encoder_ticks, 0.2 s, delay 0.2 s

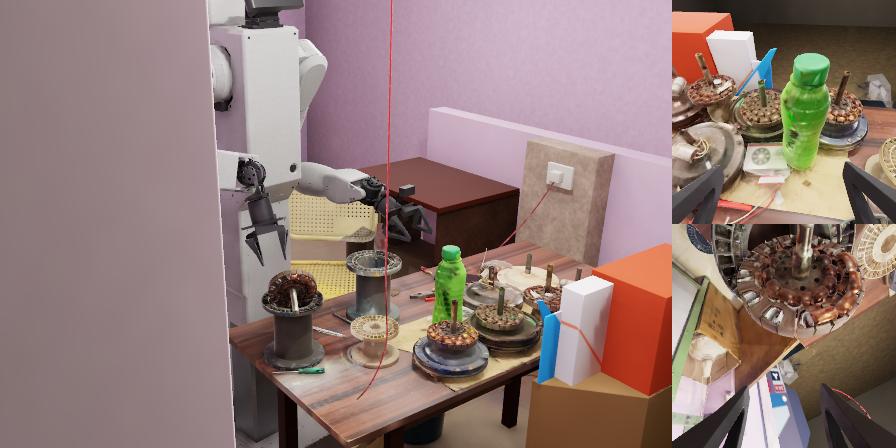R joints -55 -72 87 136 43 -25 68, 391 -220 300, 39 -2 -92, 63 73 26, 53. L joints -32 5 4 -126 5 27 1, 444 250 255, 93 -1 -38, -2 -100 -1, 89. Camera 1662 -1196 970, -69 64 -34, 68 73 0
1417,1231,3033,3595,2543,1767,2827,53,1689,2101,2092,614,2108,2355,2054,89

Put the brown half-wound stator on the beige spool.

1460,1346,3116,3651,2753,1590,2926,54,1691,2101,2092,612,2108,2359,2054,89
